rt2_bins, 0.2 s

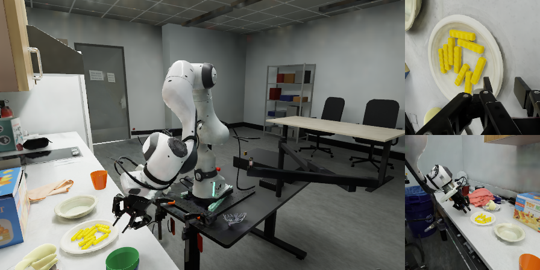R 563 147 256, 31 -50 -81, -44 68 -59, 34. Camera 869 803 707, -71 -67 -22, -69 73 0

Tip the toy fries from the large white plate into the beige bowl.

0 132 122 119 128 128 128 156
